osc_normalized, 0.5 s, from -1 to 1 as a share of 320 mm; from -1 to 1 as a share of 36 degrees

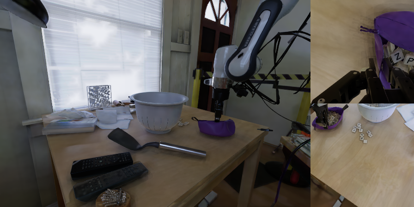R 364 -313 40, -1 -9 -100, 14 99 -9, 20. Camera 507 447 292, 22 -95 -24, -97 -23 2

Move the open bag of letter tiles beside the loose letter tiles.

[0.000, 0.013, 0.125, 0.000, 0.000, 0.000, 0.37]
